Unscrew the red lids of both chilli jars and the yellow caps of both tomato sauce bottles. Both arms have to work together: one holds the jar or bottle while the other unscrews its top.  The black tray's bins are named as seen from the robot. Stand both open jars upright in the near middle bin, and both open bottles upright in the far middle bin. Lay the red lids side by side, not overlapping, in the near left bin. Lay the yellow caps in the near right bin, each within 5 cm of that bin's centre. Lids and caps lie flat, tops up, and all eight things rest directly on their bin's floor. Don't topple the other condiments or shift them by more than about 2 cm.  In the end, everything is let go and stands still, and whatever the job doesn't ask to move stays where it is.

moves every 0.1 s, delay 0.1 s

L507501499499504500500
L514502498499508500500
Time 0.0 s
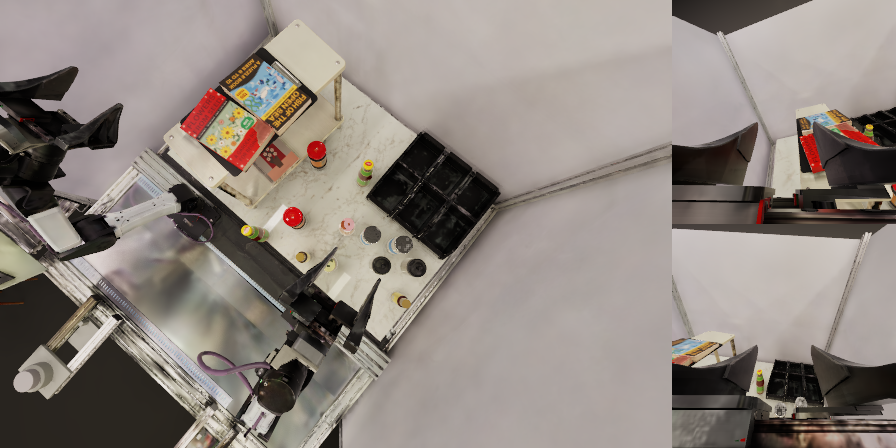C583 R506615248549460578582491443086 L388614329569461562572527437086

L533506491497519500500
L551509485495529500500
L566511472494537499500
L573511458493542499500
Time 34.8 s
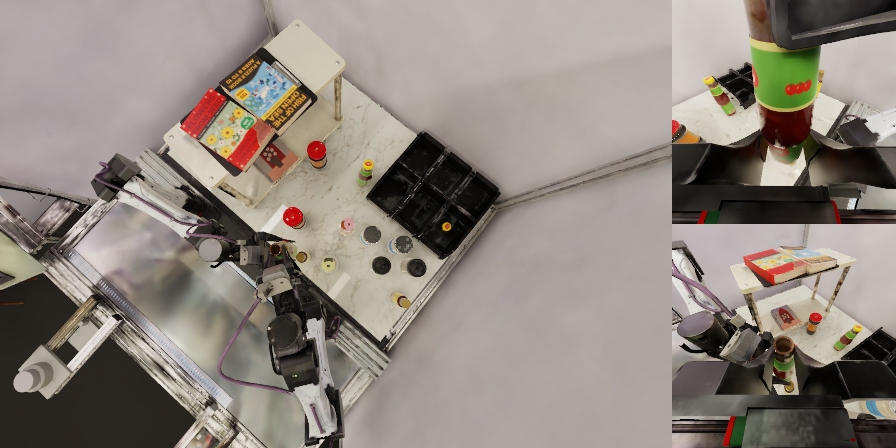C583 R460663257470511595595499530031 L467694256600501500500501400047

R500506503498500500486
R500500503 L500502500500501500540
R500495503 L500506499500501500540
R506487502499503500490 L500511499501501500533
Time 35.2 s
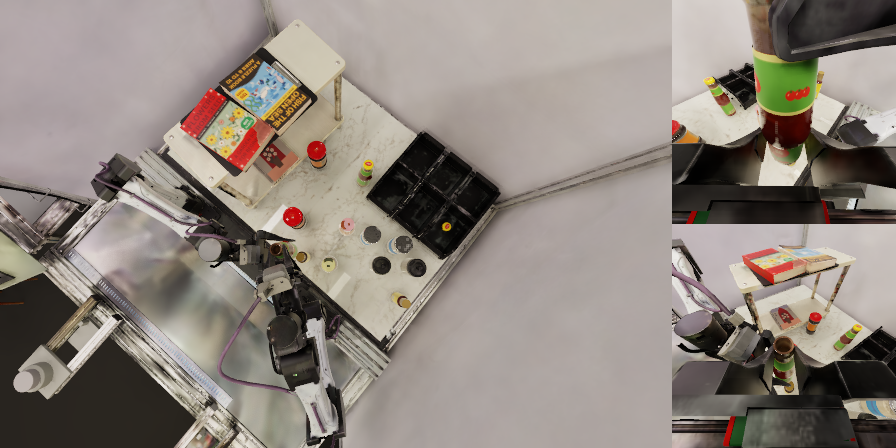C583 R460668258471517594596500529031 L467690256600496501500497400084

R513467500506507502490 L500529498504501505500
R534453497513516502490 L501541498507501509500
R551444496517523502490 L501547498509501512500
R563447500518526501490 L500551498511501513500
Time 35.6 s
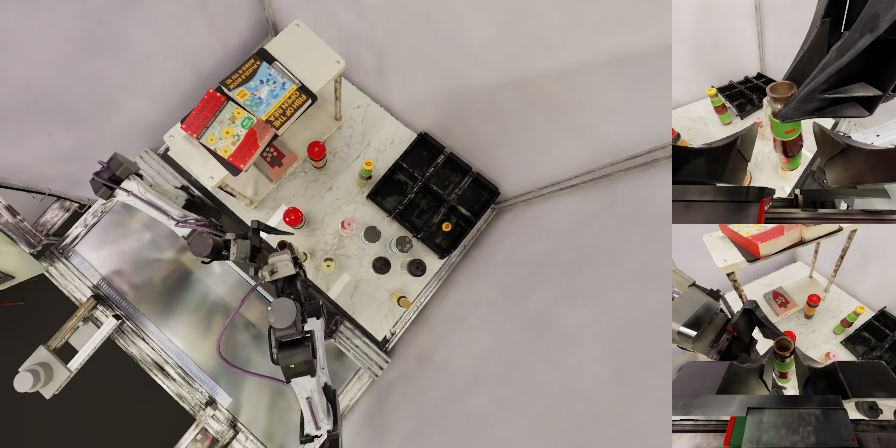C583 R465671260481526595598501520031 L467684256599488501500491400086

R561453502517523499490 L500553497511501514500
R558457509515516497490 L500553497512501515500
R557458519515512495490 L501555498512501515500
R563457528515510493490 L501552498512501515500
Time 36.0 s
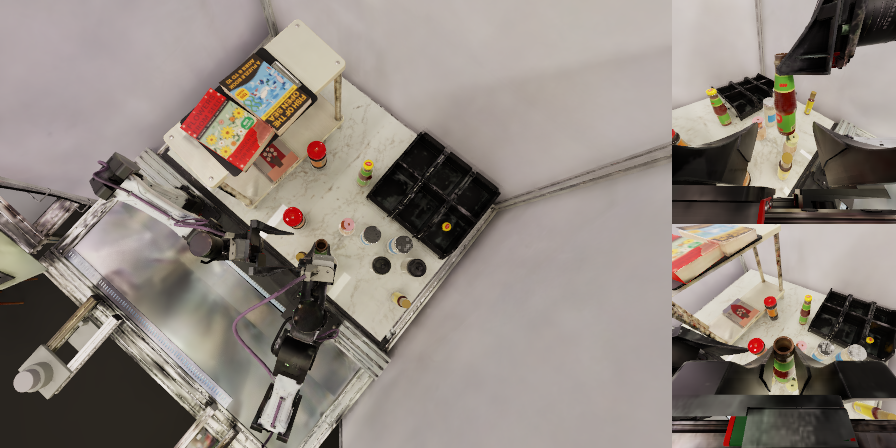C583 R493671261519526595598506479031 L467686256599488501500491400086

R567455533516510489490 L501546498510501513500
R570453534516512487490 L500530498508501510500
R574450532516514485490 L499514500504500505500
R578448531515517484490 L499504500
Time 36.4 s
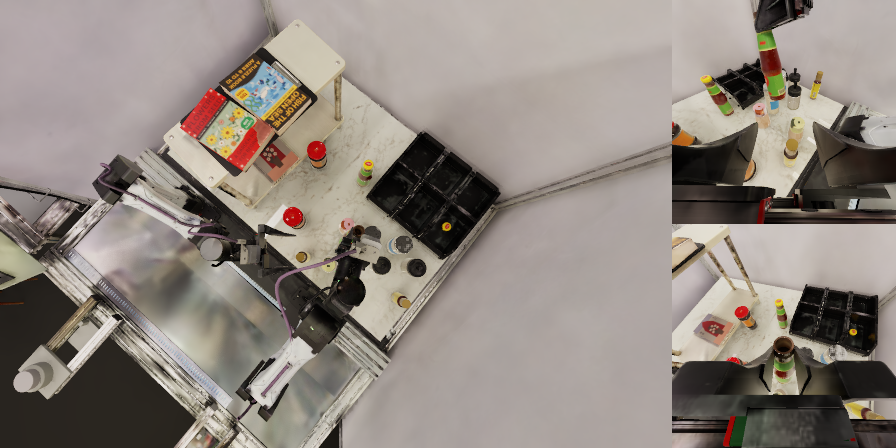C583 R517675272532530590593509464031 L467697256600500500500500400086

R584443528515520482490
R588436528515523480490 L500498501
R595442525513526481490 L501497501
R593445528512524481490 L501497501
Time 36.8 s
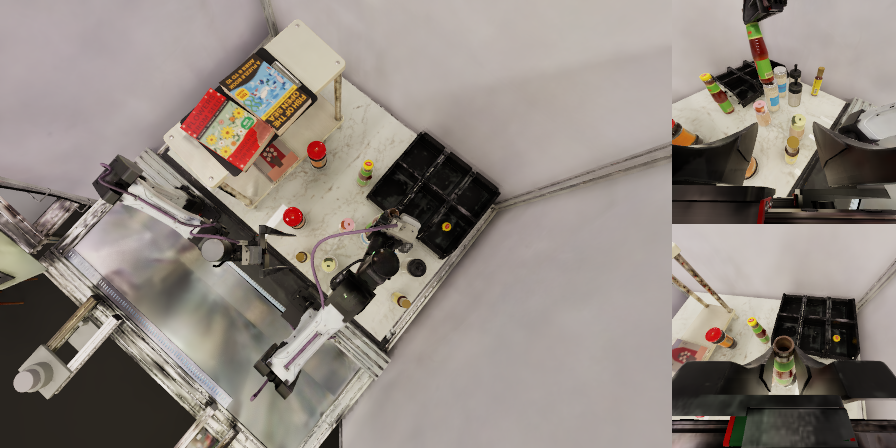C583 R538677281546530583586507449031 L467698256600501500500501400086

R589441531514522481490 L500497501
R582439539516517480490 L500497501
R577439546517513479490 L501497500
R571442553518509480490 L501497500
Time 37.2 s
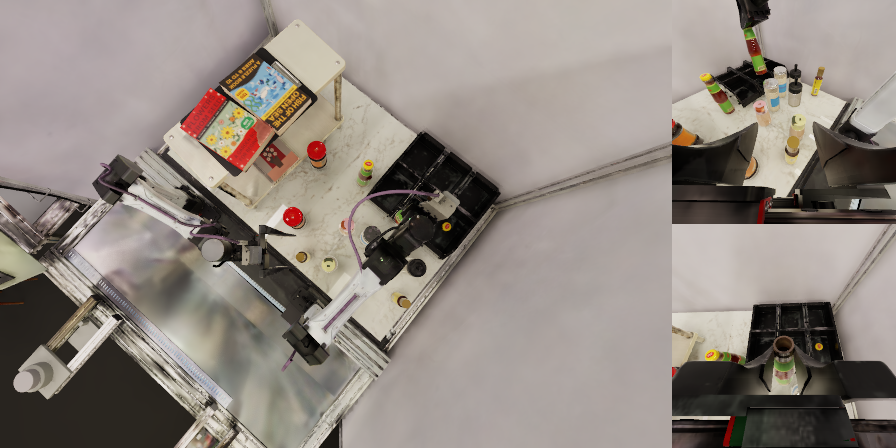C583 R567684295563532571574502433031 L467698256600501500500501400086

R566444558518505480490 L501497500
R560444560518503481490 L501497500
R556442560518501481490 L500497500
R544437551518501481490 L500497499
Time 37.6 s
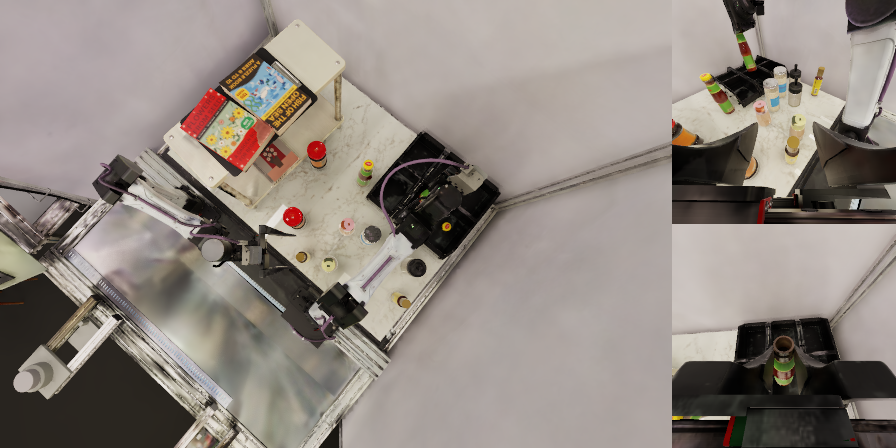C583 R588692313567529568571501429031 L467698256600501500500501400086

R533433542517500482490 L500497499
R519429526516500483490 L501497500
R512425516515500484490 L501497500
R504426506514500485490 L500497500
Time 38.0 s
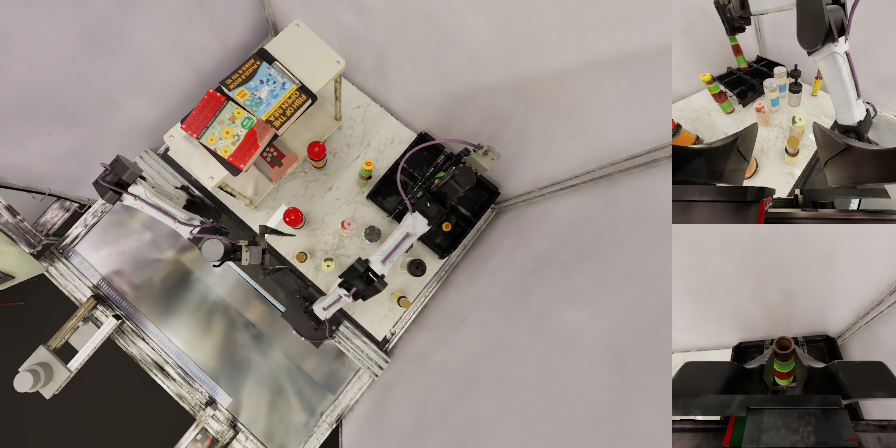C583 R598694325568524569571501429031 L467698256600500500500501400086

R501427501513500486490 L500498500
R499430499512500486490 L500498500
R498430499512500486490
R498430499512500486490
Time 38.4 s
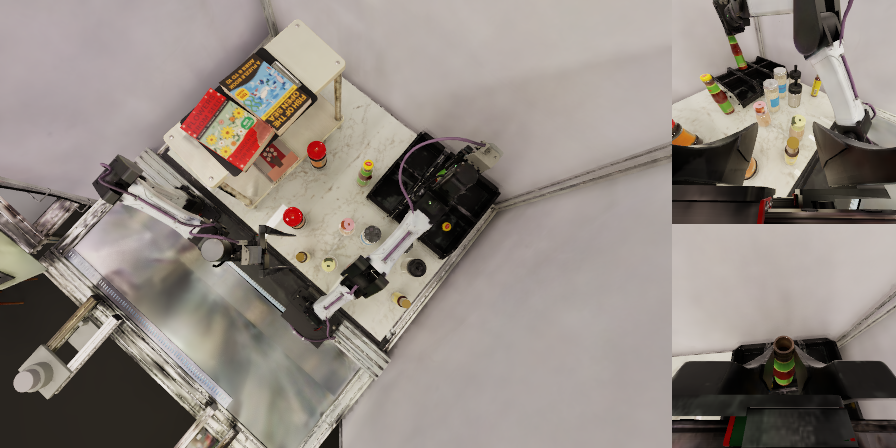C583 R598694325569524569571501429031 L467698256600500500500501400086

R498429500512500486490
R498432500512500487490
R498439499511500488490
R498455498509500491490
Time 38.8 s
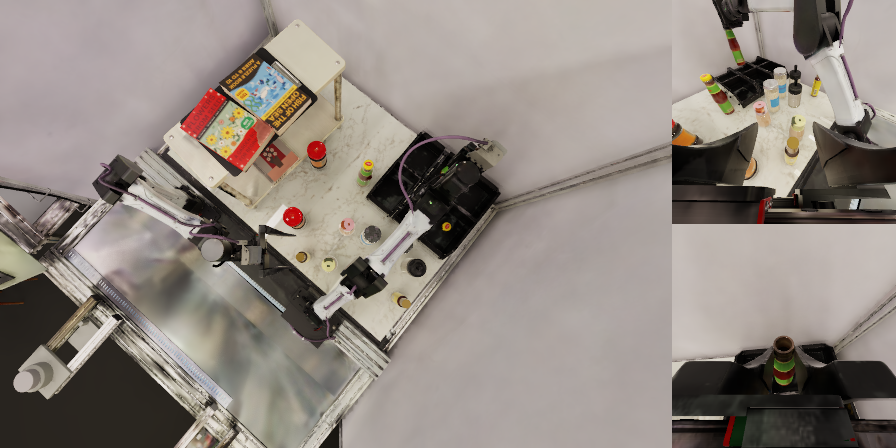C583 R599684326570515570571501429031 L467698256600500500500501400086

R498470497505500494490
R497479496503500496490
R497482496502500497490
R497485497502500498490
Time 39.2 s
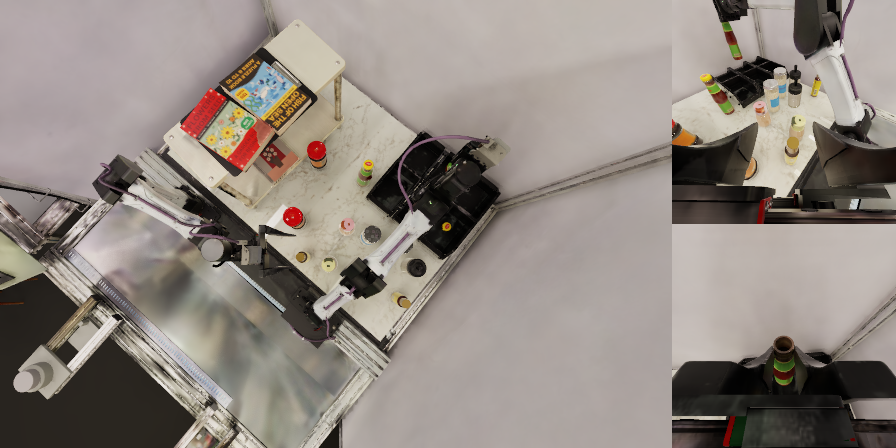C583 R599680326570510570571500429031 L467698256600500500500501400086

R498489498
R500496499
R501503501
R501507501
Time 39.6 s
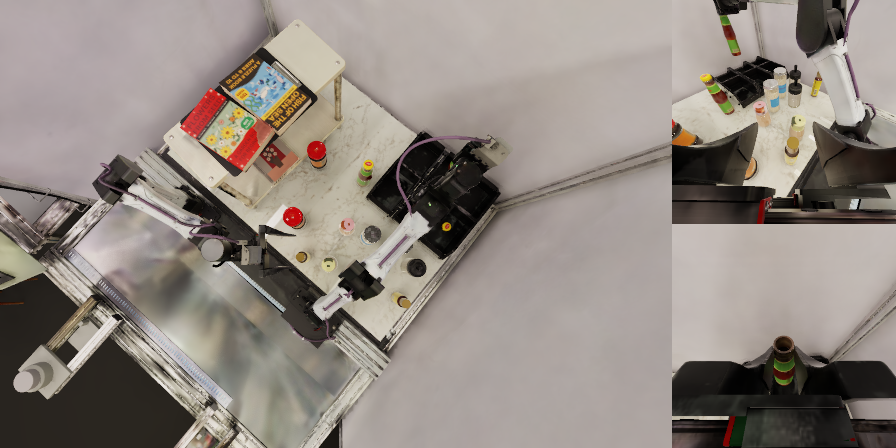C583 R598675325571507571571500429031 L467698256600500500500501400086

R501507501
R501507501
R501507501
R501506501
R501506501
R501506501
R501506501
R503514504
R505522507
R509541514498500502490
R514560520497500503490
R518580526496500504490
R520599530494500506490
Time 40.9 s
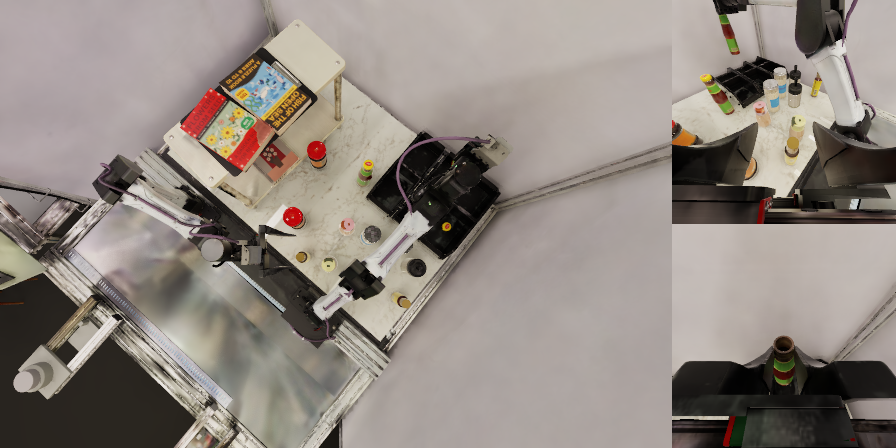C583 R600676328571503571571500429031 L467697256600500500500501400086

R516603527493500507490
R512595522493500506490
R507575516496500504490
R505556512
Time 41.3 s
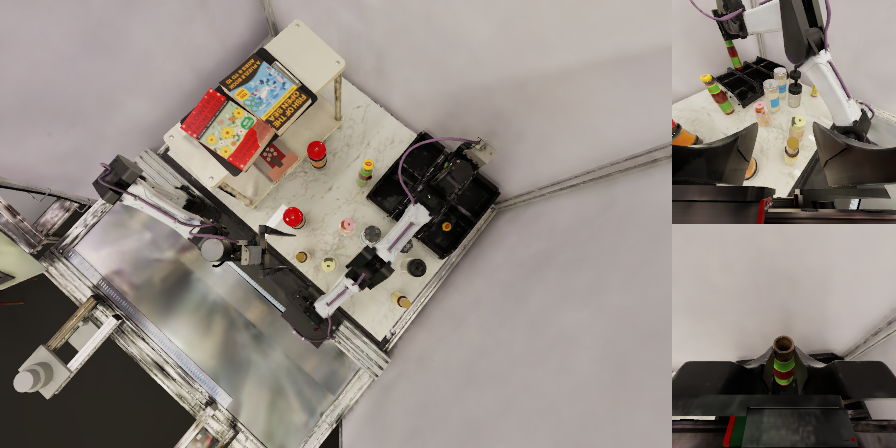C583 R604702334570512570571500429031 L467697256600500500500501400086

R504542508
R503538506
R502538504
R502542503
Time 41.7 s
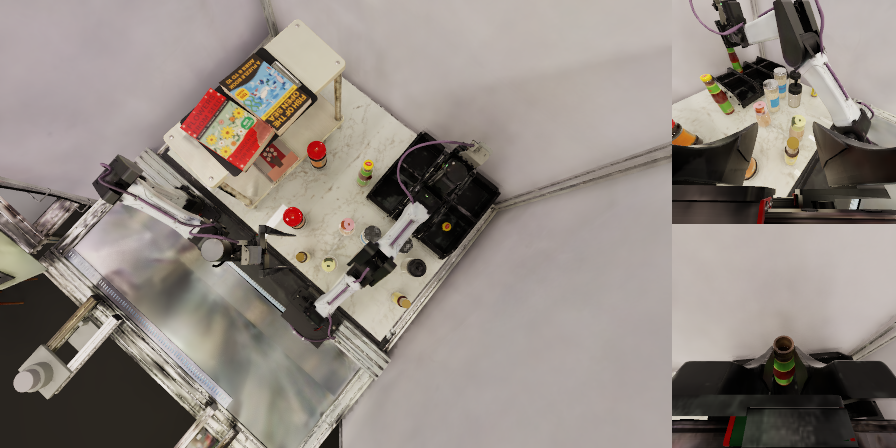C583 R604705335570508570571500429031 L467697256600500500500501400086

R501542503496500502490
R501540503496500503490
R500538503496500503490
R500536502496500503490
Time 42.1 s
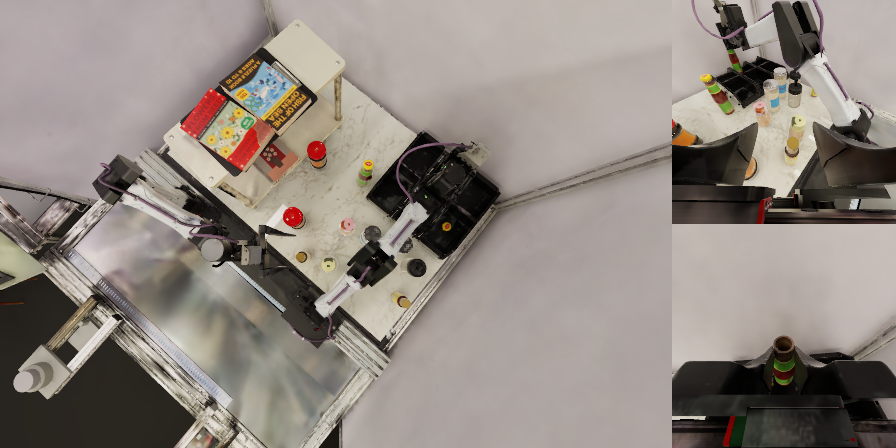C583 R605706335571507570571500429031 L467697256600500500500501400086

R500536502496500503528 L493499500
R500536502496500503528 L486499500
R500535502495500504524 L469497500
R499548501491500508500 L453497501501500500500
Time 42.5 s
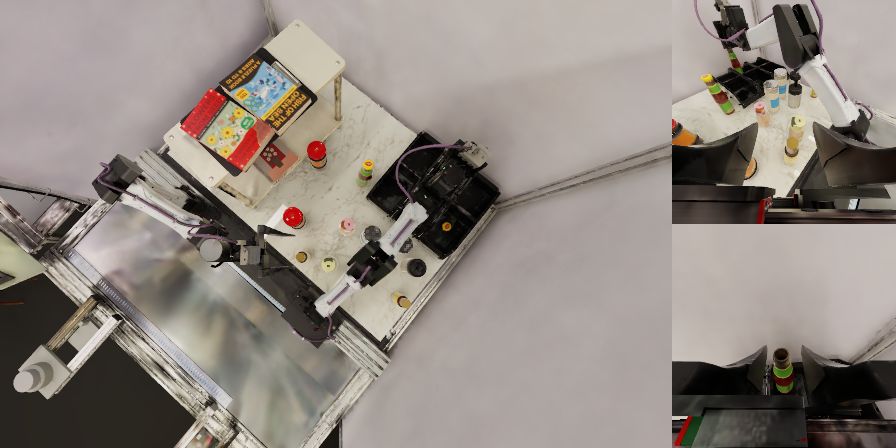C583 R605700336571497570570501429057 L465695255600498500500499400086

R494548496488500510500 L448503504
R490539491488500510500 L452508506504498502500
R480516483490499509512 L467514508505497503500
R471484477493498506512 L478521507507497505500
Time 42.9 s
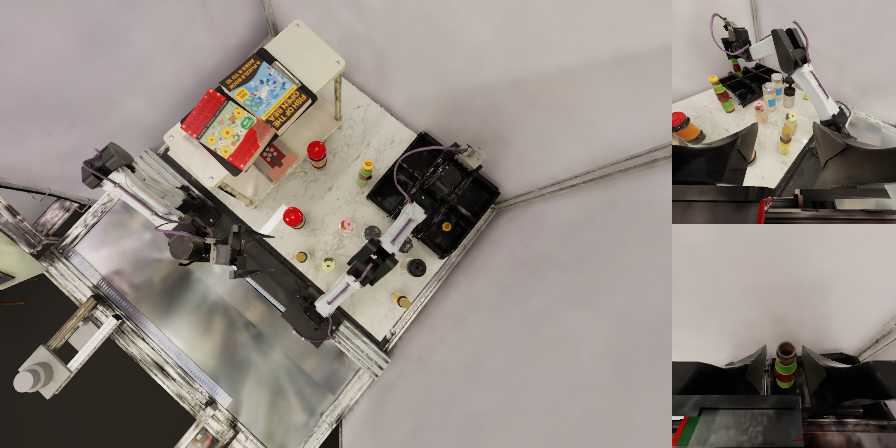C583 R603714335571508570570500429061 L450689254600493498498495400086

R451460475494495504509 L488522506507497505500
R435443478495491502500 L493521505507498505500
R419447480494488503500 L495520503506499505500
R410463483491485506500 L496519503506500504500
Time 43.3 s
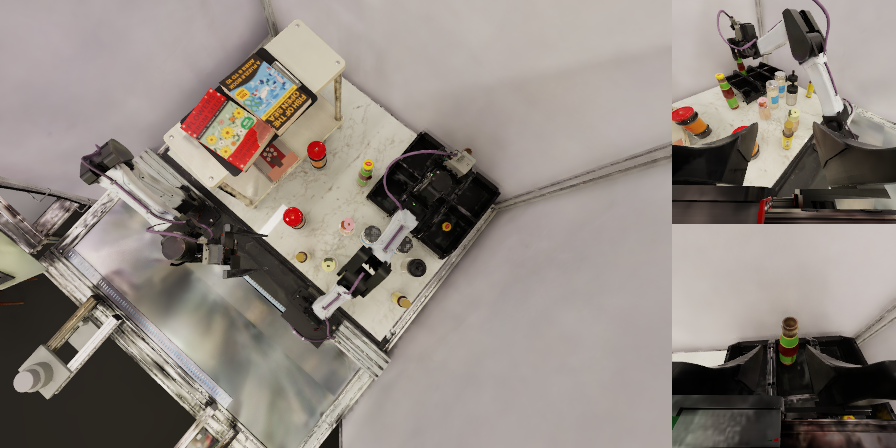C583 R588704328567513573573499432069 L448690255600494501501497400086

R408482482487484509500 L496519502506500504500
R408494480485484510500 L496518501506501504500
R408499477484484511500 L497515500504501503500
R407499475483484511500 L499509500503501502500
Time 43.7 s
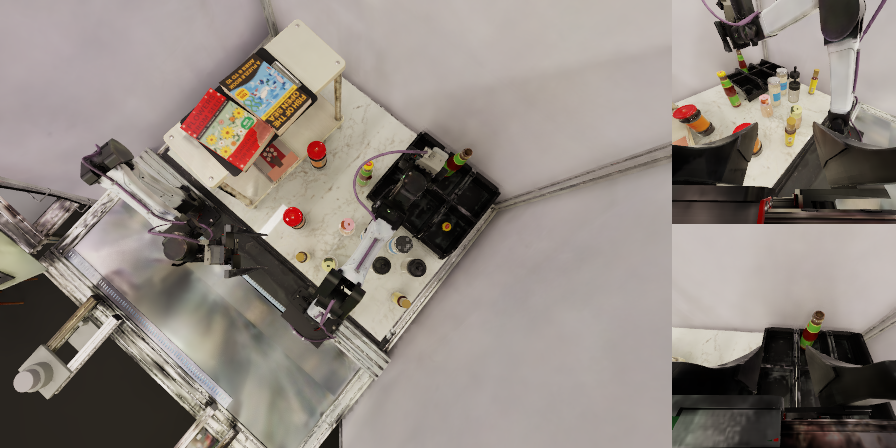C583 R561696325556521580583498444069 L447694256600497501501501400086

R410498475484484511500 L499504500
R413499474484485510500
R425508477484487510500
R436517479484489510500
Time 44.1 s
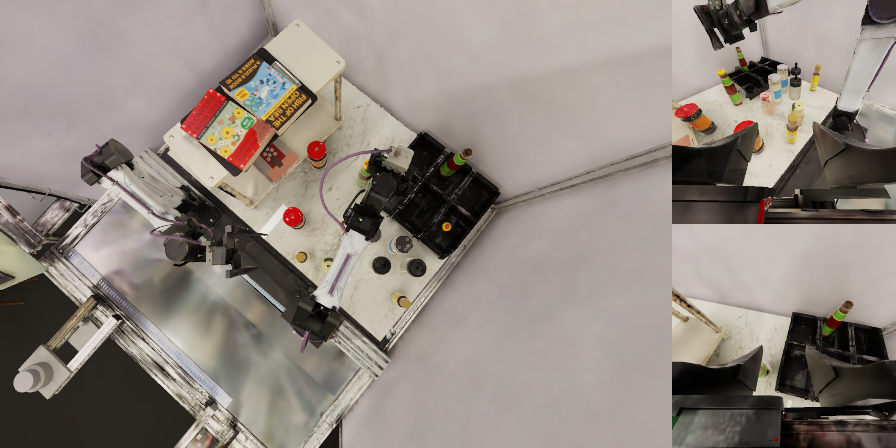C583 R535689322542529586590497457069 L447695256600498501501502400086

R457531488485493509500
R473543495486495508500
R487542498489498507500
R495538500491499506500
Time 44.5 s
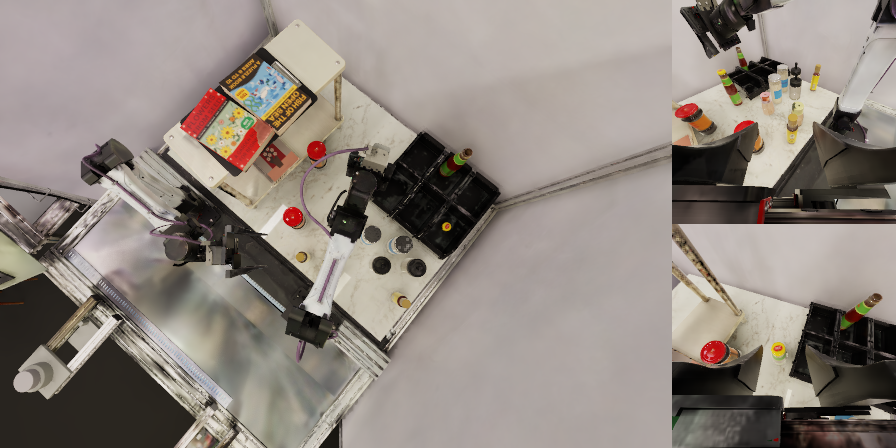C583 R524694322534536587593497464069 L447695256600498501501502400086

R497529499493500506500
R497520498495500505500
R497512496496500504500
R497510495496500504500
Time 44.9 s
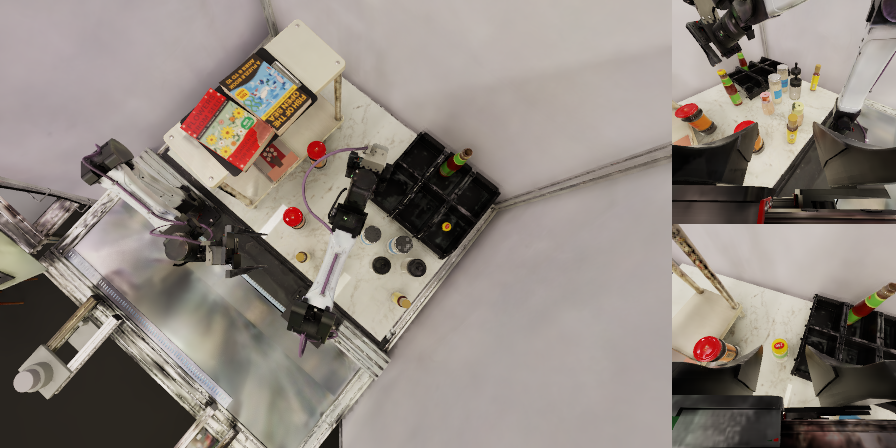C583 R524699324534539586593498464069 L447695256600498501501502400086

R496511495495500504500
R496512494495500504500
R496512494495500504500
R497511495495499503500
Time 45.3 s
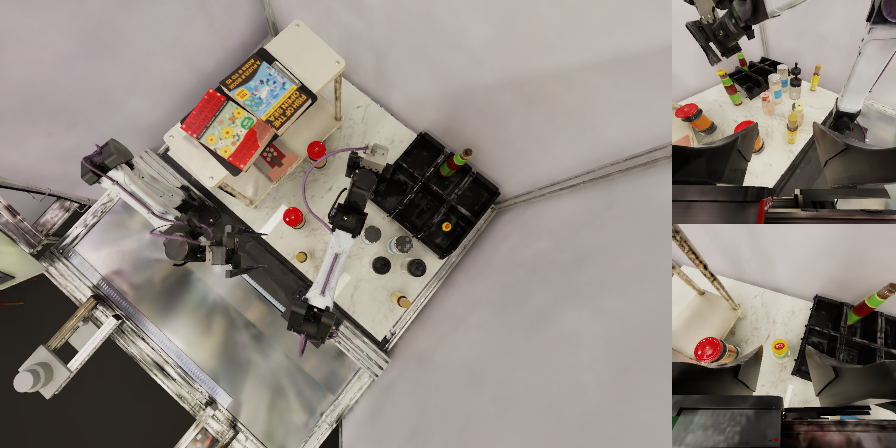C583 R524699323534540585593499464069 L447695256600498501501502400086

R497509496496499503500
R498506497498499502500
R500502499
hold
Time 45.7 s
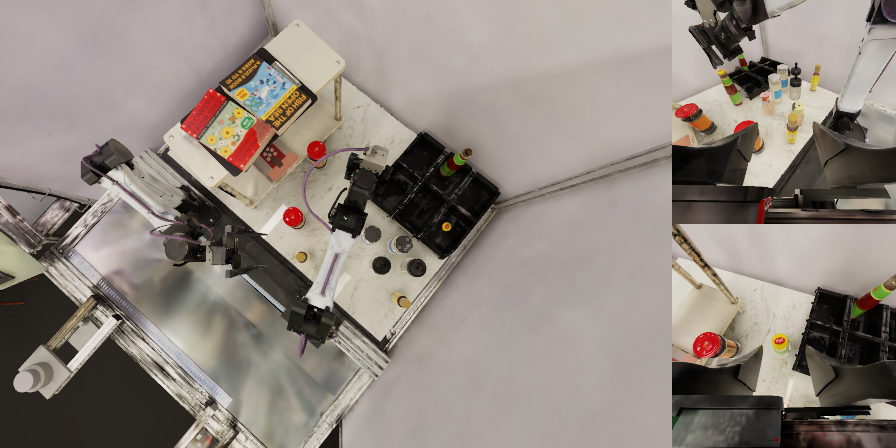C583 R523702322533543584593500464069 L447695256600498501501502400086

hold
hold
hold
hold
